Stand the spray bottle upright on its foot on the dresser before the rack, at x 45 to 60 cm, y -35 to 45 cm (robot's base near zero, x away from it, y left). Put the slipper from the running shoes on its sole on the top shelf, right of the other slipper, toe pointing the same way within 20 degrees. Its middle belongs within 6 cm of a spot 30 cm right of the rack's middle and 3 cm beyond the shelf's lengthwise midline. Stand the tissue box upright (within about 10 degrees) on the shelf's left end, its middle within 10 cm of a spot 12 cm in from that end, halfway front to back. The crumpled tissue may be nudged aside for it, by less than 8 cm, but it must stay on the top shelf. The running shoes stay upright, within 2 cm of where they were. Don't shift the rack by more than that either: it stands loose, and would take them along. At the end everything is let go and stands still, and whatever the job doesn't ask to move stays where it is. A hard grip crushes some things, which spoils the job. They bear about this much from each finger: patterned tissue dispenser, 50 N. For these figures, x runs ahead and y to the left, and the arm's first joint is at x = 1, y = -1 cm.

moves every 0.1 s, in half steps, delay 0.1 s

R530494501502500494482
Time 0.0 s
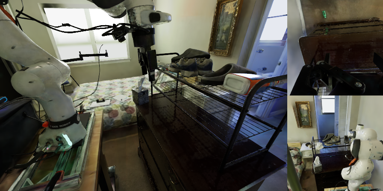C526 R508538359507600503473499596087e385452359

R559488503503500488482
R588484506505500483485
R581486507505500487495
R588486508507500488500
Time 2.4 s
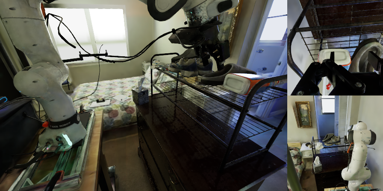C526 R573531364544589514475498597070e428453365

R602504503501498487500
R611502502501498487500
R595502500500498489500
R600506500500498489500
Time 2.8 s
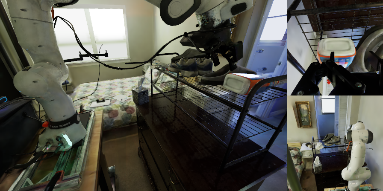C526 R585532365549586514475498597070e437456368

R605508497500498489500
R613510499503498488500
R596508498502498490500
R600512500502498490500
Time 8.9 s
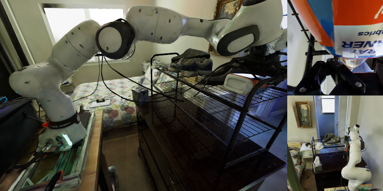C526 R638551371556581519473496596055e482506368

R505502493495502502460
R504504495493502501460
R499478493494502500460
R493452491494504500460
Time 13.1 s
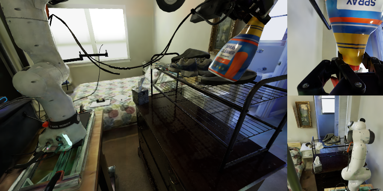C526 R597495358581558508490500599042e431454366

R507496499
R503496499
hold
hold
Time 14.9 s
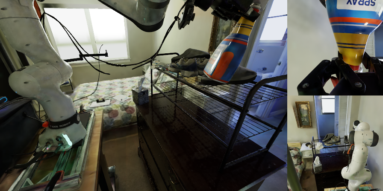C526 R584494352584551481518507598042e418450364

R384498477491538494490
R378496472490542494490
R390496474490538494490
R388508474488540493490
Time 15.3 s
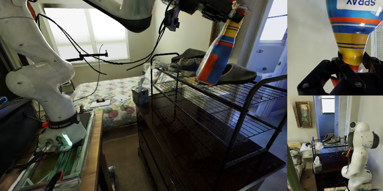C526 R572494349581548465535509593042e408449366

R385518470484544491490
R403520473486536492490
R410538476486536492490
R417550477485538489490
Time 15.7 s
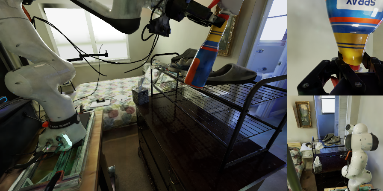C526 R561497347574544449552511585042e400449370

R426552476484536491490
R437564481484532491490
R448570483484530491490
R459578483484530491490
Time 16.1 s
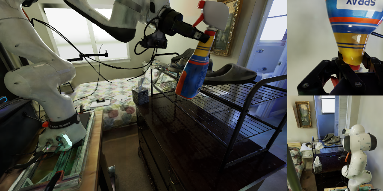C526 R554507346566540436565512575042e399450372

R471562486485522494490
R481564488487520495490
R486566486485520494490
R486574486483522493490
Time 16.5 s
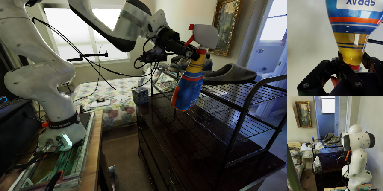C526 R550519347558538428574512566042e405450373

R489558489485518494490
R491562490485516494490
R493562491485518494490
R495566491483520493490
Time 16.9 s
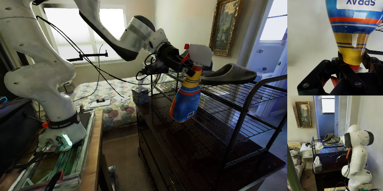C526 R549532346552535422580512558042e415450372

R500550496485516494490
R503554497485514494490
R503558499485514494490
R501564498483514493490
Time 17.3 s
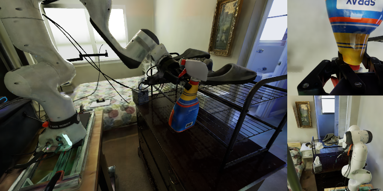C526 R548544346544533417585512551042e426452371

R501550498485510494490
R503554499485508494490
R503556499485508494490
R501562498484508496490
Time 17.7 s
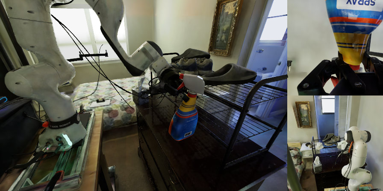C526 R548556346539531414589512545042e438457370

R501546498484504496490
R502550496486502497490
R500554494486500497490
R499560493486500497490
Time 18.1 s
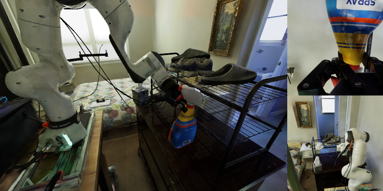C526 R548568347536531412590512541042e448462370

R499544493486498497490
R500540496486498497490
R500532496486498497490
R500524496486498497490
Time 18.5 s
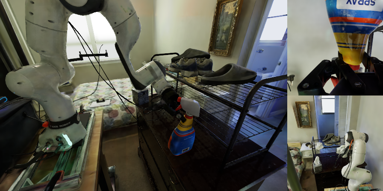C526 R548580347536531412591512541042e456468369

R498518495486496497490
R499512493486496497490
R499504493486496497490
R499496493486496497490
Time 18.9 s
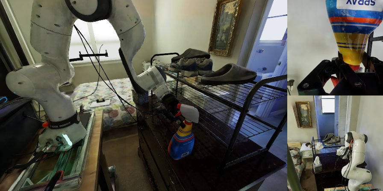C526 R548587347535530412591512540042e461472370

R497496497488496497490
R495502496488496497490
R493508495490496498490
R493514495490496498490
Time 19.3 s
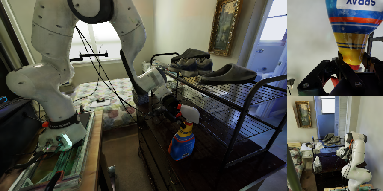C526 R549587347535529411591512540042e462473370

R493514495492496499490
R493514495492496499490
R493514495494496500490
R493514495494496500490
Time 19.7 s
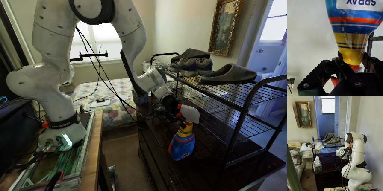C526 R549587347535527411591512540042e463474370

R493514495494496500490
R493514495494496500490
R491516496496496500490
R490516498
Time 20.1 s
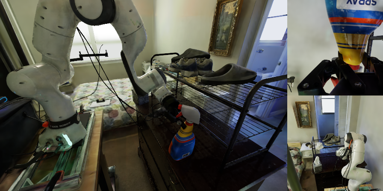C526 R549587346536525410591512540042e463474371

R490516498
R489516500
R489516500
R489516500
R489516500
R487514505498498499490
R485512511494500498490
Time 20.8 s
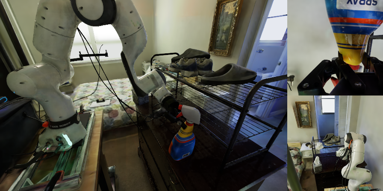C526 R549587346537523410591512540042e464475371

R484510517491500494490
R484508519490500494490
R487506521490500494490
R490504520490500494490
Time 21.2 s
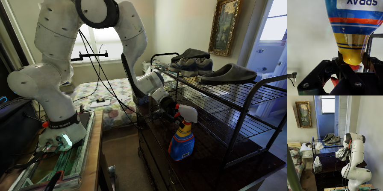C526 R547587348538518409591510540042e465476373

R494504515491500496490
R496502509
R500502504
hold
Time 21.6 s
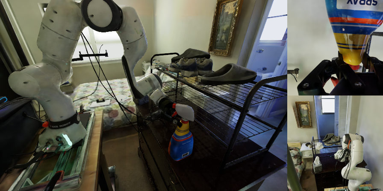C526 R546588351539512409591509540042e466478376

hold
hold
R503502499502502501531
R503502499502502501531
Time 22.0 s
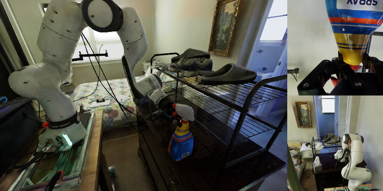C526 R546588351539512409591509540042e467479376

R503502499502502501531
R500500500501502503524
R499496502501500503515
R496494500501500503506
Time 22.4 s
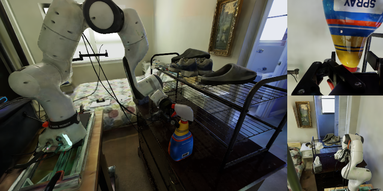C526 R547589350538512408591509539069e467480376

R496492500
R496492500
R496492500
R496492500
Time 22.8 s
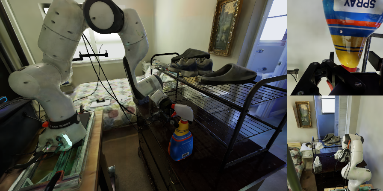C526 R547589350538512408591510540072e467480376

R496492500
R494494500
R494496500
R492498499
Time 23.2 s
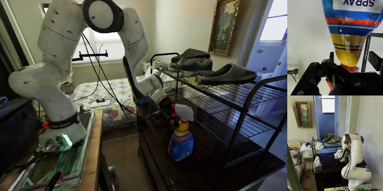C526 R547588351538513409591510540072e467479376

R494502500
R483502526
R472500553
R471498560
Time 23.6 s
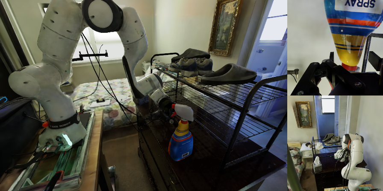C526 R546589352538514409591510540072e467479376

R470488574
R468478580497498497500
R470476574499498497500
R472456590506492502500
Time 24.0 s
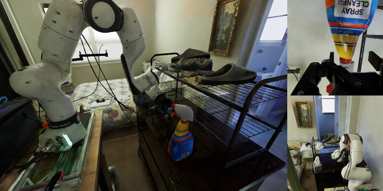C526 R542588363539517409591510541072e465478380

R474434602511486505500
R475416615516482509500
R474406623521478511500
R473402625525476512500
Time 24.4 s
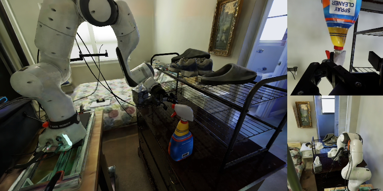C526 R538581379543525413588510547072e458471382

R474402623525474512500
R472404621525474512500
R473406619525476512500
R477408620525476512500
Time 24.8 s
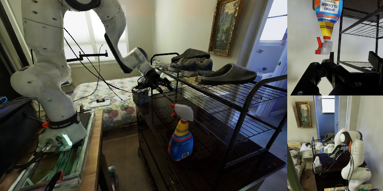C526 R535567399552540424580509559072e442460383

R482408622525478512500
R493408623525478512500
R505406625524480514500
R520406627523482514500
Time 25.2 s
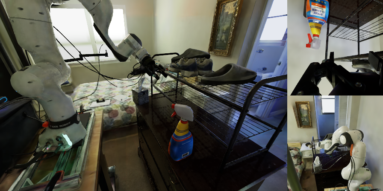C526 R532553418557553437571505570072e429454382

R530408627523482514500
R543414628523484514500
R552418627523486514500
R563422625520488515500
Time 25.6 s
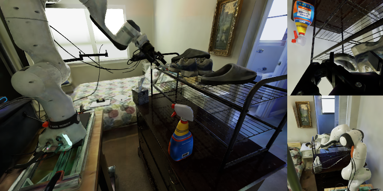C526 R534537437561562450563501578072e424453382

R574428625520490515500
R583436625517492516500
R588444622517494518500
R589448621516496519500
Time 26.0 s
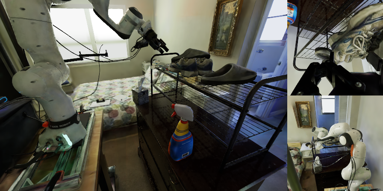C526 R542521454564567463555494583072e429455385

R590450619515496521500
R592452618515496521500
R595454617515498521500
R597498596511500520500
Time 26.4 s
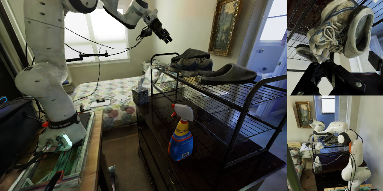C526 R551507472563573474548490587072e441462391

R601544576507504516500
R598582555503506514500
R586600533500508511500
R569600515498510510500
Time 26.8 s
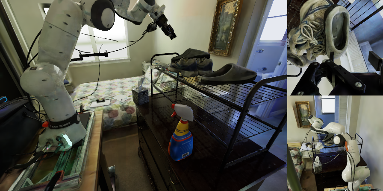C526 R562505484560577481545486588072e451474401

R553588502495510507500
R541574495496510505500
R533564492495510502500
R532558491495508502500
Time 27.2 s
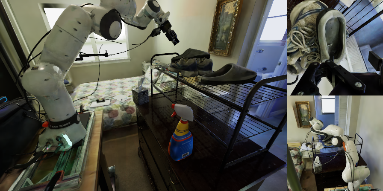C526 R568513487558580482546487588072e456481406

R531554493494508500500
R531554493494508500500
R531556493494508500500
R530558495496508500500
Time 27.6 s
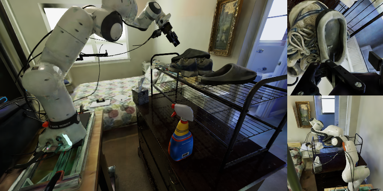C526 R569516486557580481546488588072e457483407

R530554495496508500500
R526548493496508498500
R525542493496508498500
R523540492494508498500
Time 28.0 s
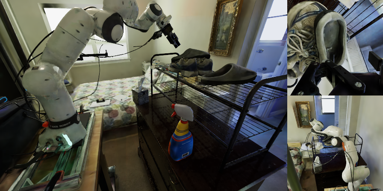C526 R570518487557580481546488588072e458484407

R522538489494508500500
R522538489494508500500
R518538492496508500500
R510528496497506501500
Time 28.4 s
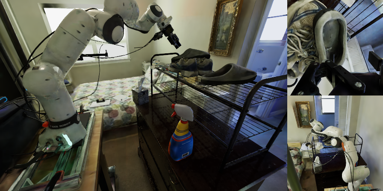C526 R572520486558579480547489588072e458486408

R502514496
R496500494
R494492493
R493492495
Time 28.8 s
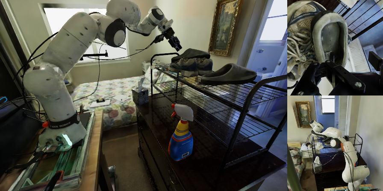C526 R573523486557579478548489587072e459489410

R495496496
R494500498
R496500498
R496500498
R496500498
R496500498
R496500498
R507514494500500500460
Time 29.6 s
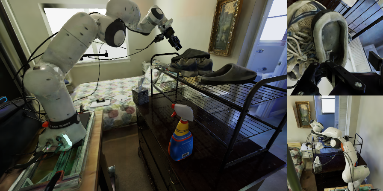C526 R573523486557579478549489586072e459489410

R515528489500500500460
R525542486501500498462
R537550485501500498472
R533540492503498497481
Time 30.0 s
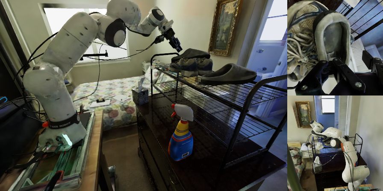C526 R574526484556579476550490586045e460489409

R534538497503496497491
R532536500505496498500
R533534503506496496500
R528528505506496496500
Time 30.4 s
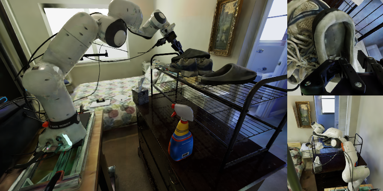C526 R577530482556579476550491586031e461489408

R528528505503496497500
R526526506503496497500
R526524506503496497500
R527524507506496496500
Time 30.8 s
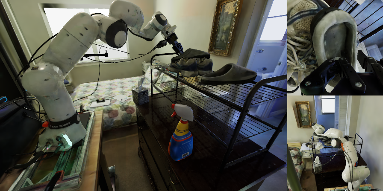C526 R578533481556579476550491586031e462490408

R529524508506496496500
R528524505506496496500
R525520508503496497500
R520516508503496497500
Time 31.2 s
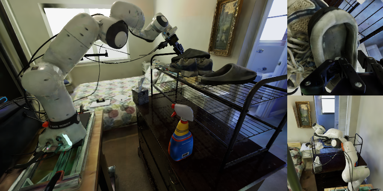C526 R580535481556579476550490586031e463491407

R518512509503496497500
R517508511504496495500
R517508511504496495500
R517508511504496495500
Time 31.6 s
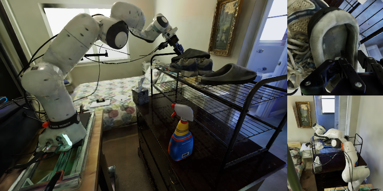C526 R580536481556579476550490586031e463491407

R514508508
R511508505
R506504500
hold
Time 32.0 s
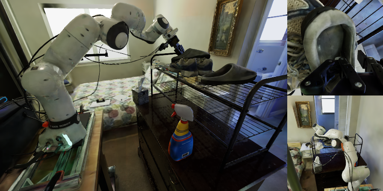C526 R582537482558579478549488587031e464492407

hold
hold
hold
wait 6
R498498499500500500468
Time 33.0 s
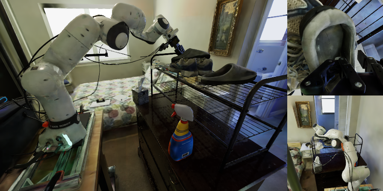C526 R583537482558578479549488587031e464492407

R498498499500500500468
R498498499500500500470
R498498499499500502481
R498500499499500502485
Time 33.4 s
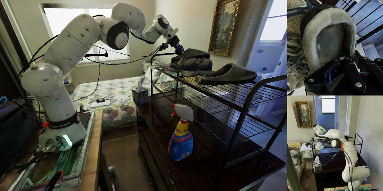C526 R583537482559578479548487587015e464492407

R498502499499502502485
R498502499499502502485
hold
hold
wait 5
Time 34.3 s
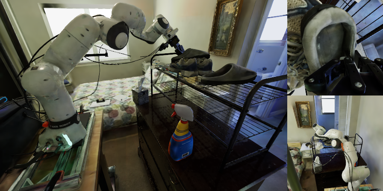C526 R583537482558578478549488587014e464492407

hold
R498476499
R494450498
R487418488
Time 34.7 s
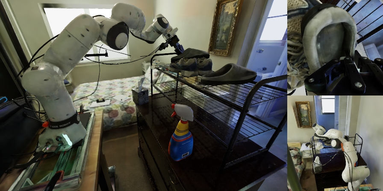C526 R582536482558578477550488586014e463492408

R483394482
R477376471
R473364461500494500490
R476398469500494500490
